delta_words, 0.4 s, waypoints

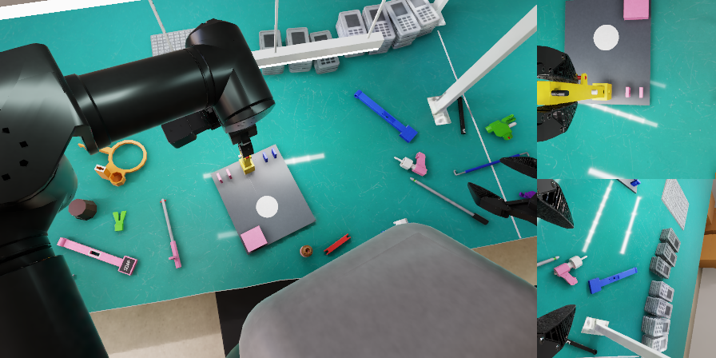R 470 642 202, -44 59 68, 83 -3 56, 92. L -62 685 276, 1 100 0, -44 0 90, 22. Camera 861, 0 96 27, 100 0 0

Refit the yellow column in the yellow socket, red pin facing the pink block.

L down 9 tipaway 0 close 22
